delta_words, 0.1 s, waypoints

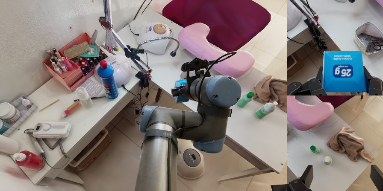R 648 456 358, -2 89 45, 100 -1 7, 88. L 159 643 387, -11 84 53, 98 0 20, 59. Camera 867, 0 87 49, 100 0 0

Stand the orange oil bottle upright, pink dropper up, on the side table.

L right 75 down 8 away 14 tipaway 0 close 1
